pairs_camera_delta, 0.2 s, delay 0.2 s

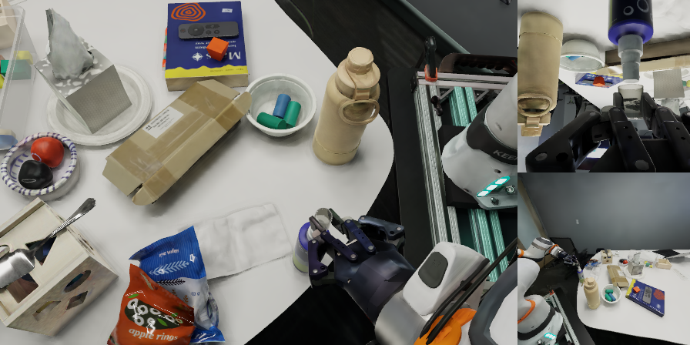R 91 69 540, -37 -44 82, -90 39 -20, 24. Camera 727, 0 -46 -89

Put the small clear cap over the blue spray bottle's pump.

position x=+0 y=+2 z=+1 rotation rx=+0.1 ry=-0.1 rz=+0.3 grip=-24
